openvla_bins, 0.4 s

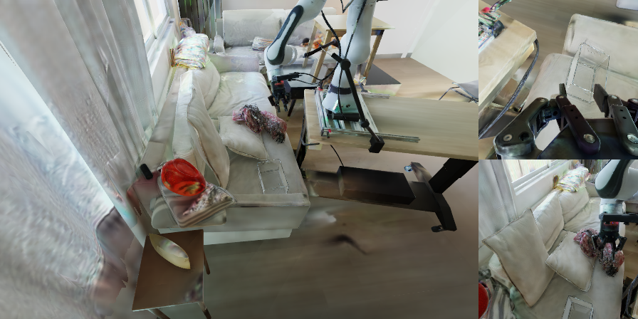R 245 -280 1220, 23 96 12, -92 26 -29, 43. Camera 1098, 0 -71 -71

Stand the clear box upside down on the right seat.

119 161 144 118 152 130 107
